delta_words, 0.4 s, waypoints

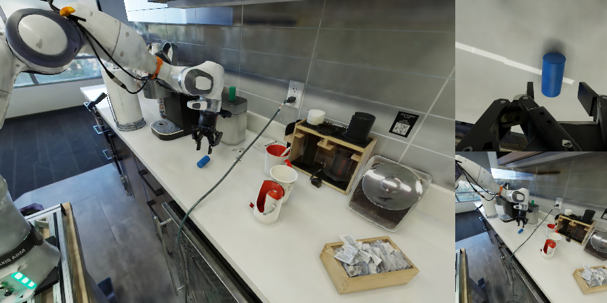R -96 454 718, -15 96 -25, 88 1 -48, 55. Camera 521, 1 54 84, 100 -1 0

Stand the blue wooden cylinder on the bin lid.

R left 6 down 47 near 12 tipnear 5 ccw 1 tipleft 2 open 1
